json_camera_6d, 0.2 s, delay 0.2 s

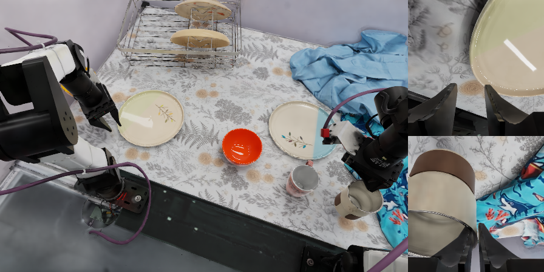R 376 110 595, -2 52 85, 63 -65 41, 5. L -263 -35 752, 14 42 90, 85 -52 11, 26. Camera 697, 0 -49 -87
{"right": {"position": [0.376, 0.110, 0.595], "rotation": [-0.773, -0.550, 0.316, 0.634, -0.654, 0.413], "gripper": 0.005}, "left": {"position": [-0.263, -0.035, 0.752], "rotation": [-0.511, -0.746, 0.427, 0.847, -0.520, 0.105], "gripper": 0.026}}

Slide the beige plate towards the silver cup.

{"right": {"position": [0.370, 0.107, 0.568], "rotation": [-0.733, -0.569, 0.373, 0.680, -0.592, 0.433], "gripper": 0.000}, "left": {"position": [-0.265, -0.041, 0.772], "rotation": [-0.511, -0.765, 0.392, 0.849, -0.521, 0.088], "gripper": 0.026}}
